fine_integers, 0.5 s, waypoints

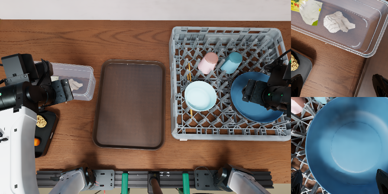R 275 -335 217, 40 -12 -91, -30 -95 0, 80. L 278 331 212, 39 11 -91, 28 -96 0, 78. Camera 63 34 792, 33 0 -94, 0 -100 0
27541,-33471,21673,29753,-4569,6564,7967,27818,33067,21167,-29857,-4236,-6352,7799

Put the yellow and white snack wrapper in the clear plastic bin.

done
